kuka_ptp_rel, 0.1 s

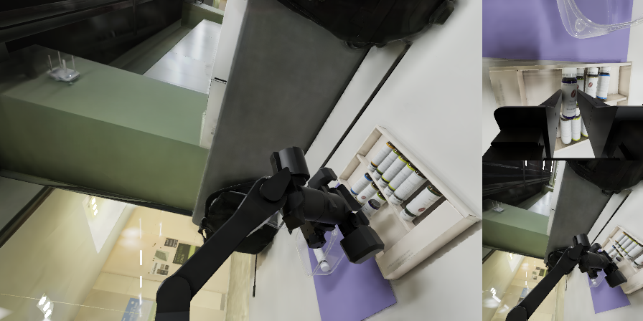R joints -14 141 107 -44 -15 -104, 505 -82 56, 25 20 -95, 97 0 26, 20. Camera 195 -382 390, 78 61 -13, 5 -28 -96

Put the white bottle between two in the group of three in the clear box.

PTP_REL {A1 2.53, A2 -0.39, A3 2.02, A4 -1.48, A5 2.93, A6 10.15}
GRIP(13.2)
